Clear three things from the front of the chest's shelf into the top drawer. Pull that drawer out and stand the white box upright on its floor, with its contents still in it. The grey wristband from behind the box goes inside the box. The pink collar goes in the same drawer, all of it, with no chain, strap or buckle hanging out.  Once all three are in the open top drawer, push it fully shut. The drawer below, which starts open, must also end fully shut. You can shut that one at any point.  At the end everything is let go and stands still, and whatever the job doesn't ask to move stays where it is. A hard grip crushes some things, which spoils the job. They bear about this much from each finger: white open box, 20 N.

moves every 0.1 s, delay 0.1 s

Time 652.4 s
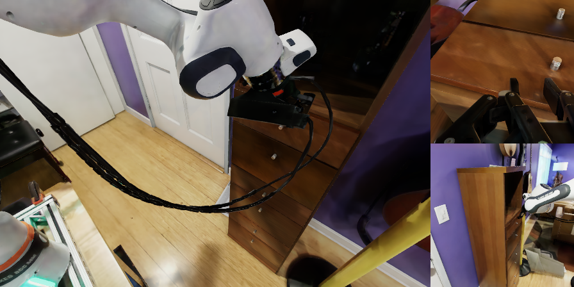C544 R551588361553581525427528563040e411504310

R460475474499499501533
R463480475499499502535
R465485477499499502526
R471493482499499502518
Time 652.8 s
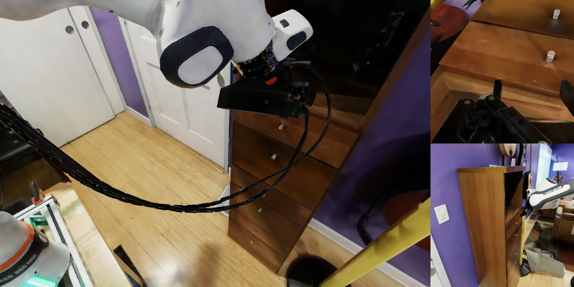C544 R547580357553581525428529563069e405501307

R476499485499499502510
R480504488
R482506489
R483506489
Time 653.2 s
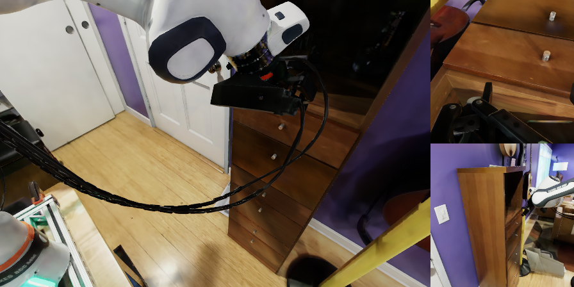C544 R544577355553581525427528563088e401500305

R484505489
R485503490
R488501493
R492500496
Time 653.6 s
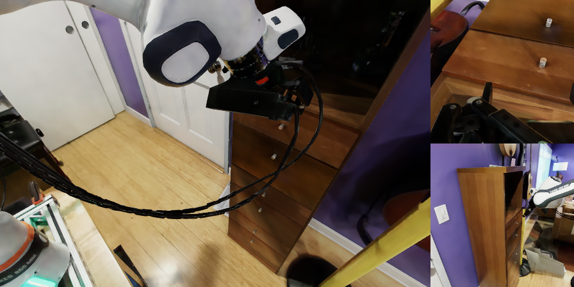C544 R541578353552582525427527563088e399499304

R497500499
hold
R503501502
R503501502
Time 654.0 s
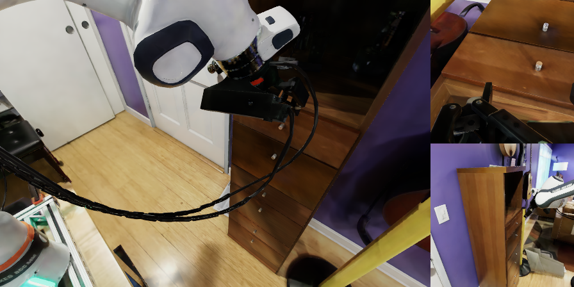C544 R539578352552582525427527562088e397499302

R503501502
R503501502
R503501502
R503501502
R504501502
R504501501
R504500501
R504499501
R503498501
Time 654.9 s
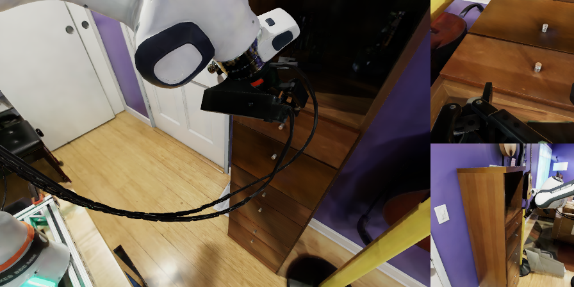C544 R539578352551582525426527562088e397499303

R503498501
R502499501
hold
hold
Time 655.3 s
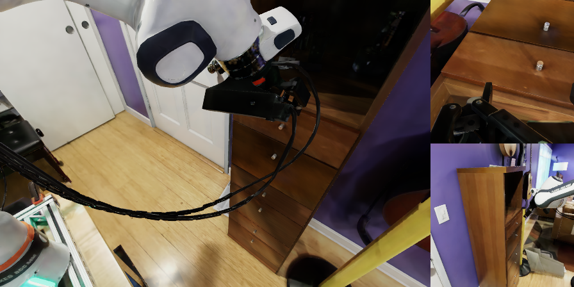C544 R540578352552582525426528562088e398499303

hold
hold
hold
hold
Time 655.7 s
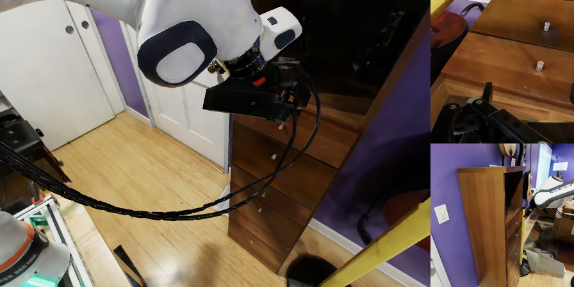C544 R540578352552582525426528562088e398499303

hold
hold
hold
hold
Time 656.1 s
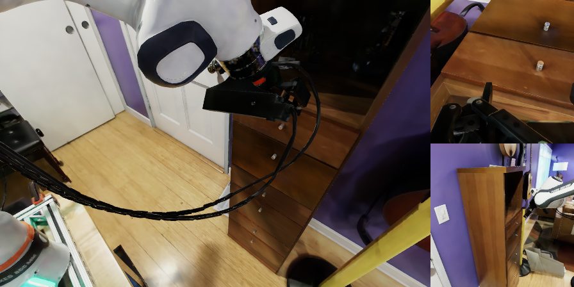C544 R540578352552582525426528562088e398499303

hold
hold
hold
hold
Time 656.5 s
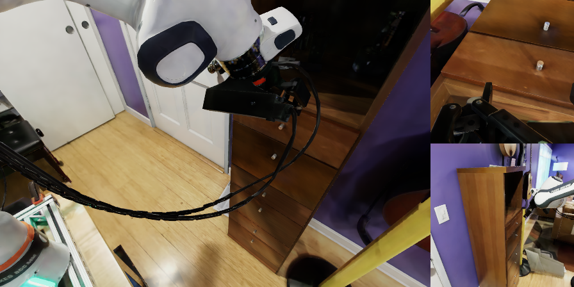C544 R540578352552582525426527562088e398499303

done
